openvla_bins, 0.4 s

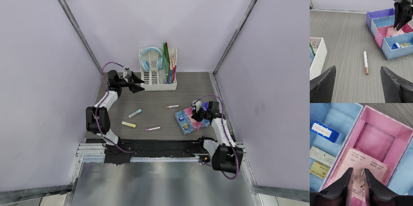R 291 100 941, -53 -7 85, 67 -64 37, 16. L -84 -124 855, 100 -6 0, 5 85 -53, 58. Camera 966, -3 -50 -86

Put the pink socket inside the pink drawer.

128 129 130 128 128 128 0 128 128 128 128 128 128 165
